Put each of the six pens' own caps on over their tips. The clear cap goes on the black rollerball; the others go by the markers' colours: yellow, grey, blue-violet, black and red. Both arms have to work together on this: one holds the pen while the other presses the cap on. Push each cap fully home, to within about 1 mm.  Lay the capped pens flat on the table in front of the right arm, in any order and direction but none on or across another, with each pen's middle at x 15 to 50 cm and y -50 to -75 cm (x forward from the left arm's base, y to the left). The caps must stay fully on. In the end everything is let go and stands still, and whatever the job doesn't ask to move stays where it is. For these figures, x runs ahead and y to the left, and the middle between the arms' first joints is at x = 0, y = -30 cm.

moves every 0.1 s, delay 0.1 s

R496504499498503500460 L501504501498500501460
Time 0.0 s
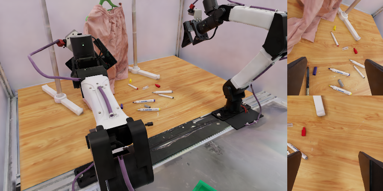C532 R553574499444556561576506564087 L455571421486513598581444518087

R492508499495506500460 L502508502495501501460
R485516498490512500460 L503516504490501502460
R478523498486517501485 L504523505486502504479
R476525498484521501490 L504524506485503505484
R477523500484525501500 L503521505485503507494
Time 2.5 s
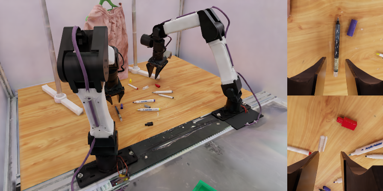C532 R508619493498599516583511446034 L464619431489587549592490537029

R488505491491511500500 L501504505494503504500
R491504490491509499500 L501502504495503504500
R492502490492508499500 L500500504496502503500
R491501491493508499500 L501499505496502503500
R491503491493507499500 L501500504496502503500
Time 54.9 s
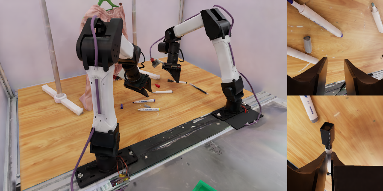C532 R542624488490595470514531594008 L501620448522591536548458577026

R532499546523489496492 L491510483479503513500
R530500545523489496492 L490509482479503513500
R528500543522489496492 L490508481480503513500
R520497537519491497492 L491505481483503511500
R513501530516493497492 L490504481485503510500
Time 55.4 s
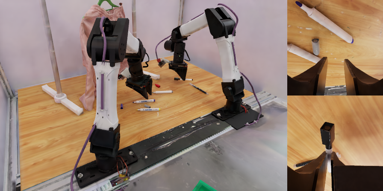C532 R552626499495599484507517598008 L501623448513597521555476580026

R509505523514494498492 L490503482486502509500
R507507519512495498492 L491502484487502508500
R506506517511496498492 L492501486488502507500
R504503518511497499492 L492501485489502507500
R504503517510498499492 L492500486490501506500
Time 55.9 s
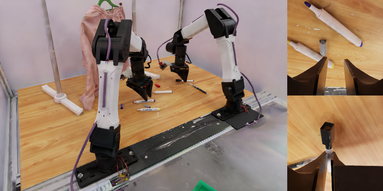C532 R555632503497600492501509600008 L500625446506599510558488581026

R505503515509498499492 L492499486490501506500
R505502515509498498492 L493499487491501506500
R505503514508498498492 L493499487491501506500
R504501513508498498492 L493499487491501505500
R504500512507498498492 L493498488492501504500
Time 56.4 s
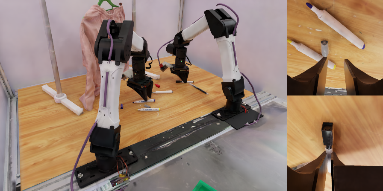C532 R556634504497600494501506600008 L500625446504600506559493581026

R504500512507499498492 L493498488493501504500
R504500512507499498492 L493497488494501504500
R504500512507499498492 L493497489495500504500
R504500512507499498492 L494497490495500503500
R503500511506499498492 L495498492496500502500
